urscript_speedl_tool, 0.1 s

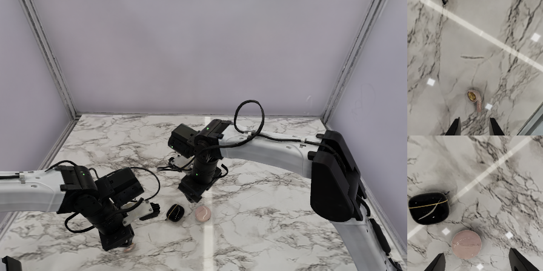R -8 588 428, -14 98 14, 59 -3 80, 66. L -193 617 299, 15 99 8, 48 -1 -88, 30. Camera 673, 1 66 75, 100 -2 0

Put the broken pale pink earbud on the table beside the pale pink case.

speedl(in_tool([-0.001, 0.002, -0.007, 0.02, -0.01, -0.03]), a=5) # right
rq_move(76) # right
speedl(in_tool([0.006, 0.000, 0.000, 0.02, 0.02, 0.01]), a=5) # left
rq_move(172) # left
